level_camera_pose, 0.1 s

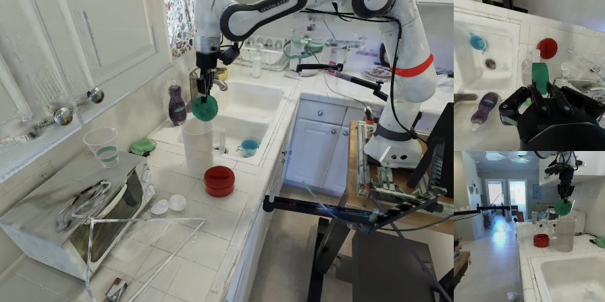R -79 461 895, -7 99 -12, -24 -13 -96, 30. Camera 780, 0 62 78, 100 0 0
R480615474493599488476487404030

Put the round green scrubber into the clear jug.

R474617473496600495473494404000
